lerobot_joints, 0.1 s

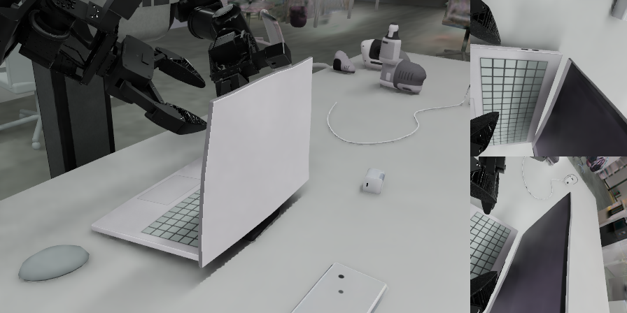R joints 28 -42 -12 -145 -63 52 11, 320 -103 208, 47 73 -50, 63 -68 -39, 92. L joints 29 26 -13 -132 73 37 31, 292 43 67, 56 -50 -66, 2 -79 61, 92. Camera 753 -629 443, -53 73 -43, 80 60 3
{"right_j1.pos": 27.8, "right_j2.pos": -42.3, "right_j3.pos": -12.4, "right_j4.pos": -145.5, "right_j5.pos": -62.6, "right_j6.pos": 52.0, "right_j7.pos": 10.7, "right_grip.pos": 100, "left_j1.pos": 29.5, "left_j2.pos": 25.7, "left_j3.pos": -13.0, "left_j4.pos": -132.3, "left_j5.pos": 73.4, "left_j6.pos": 36.6, "left_j7.pos": 30.7, "left_grip.pos": 100}

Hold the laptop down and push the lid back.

{"right_j1.pos": 27.6, "right_j2.pos": -42.4, "right_j3.pos": -12.1, "right_j4.pos": -145.4, "right_j5.pos": -62.2, "right_j6.pos": 51.8, "right_j7.pos": 10.9, "right_grip.pos": 100, "left_j1.pos": 29.5, "left_j2.pos": 25.7, "left_j3.pos": -13.0, "left_j4.pos": -132.3, "left_j5.pos": 73.4, "left_j6.pos": 36.6, "left_j7.pos": 30.7, "left_grip.pos": 100}
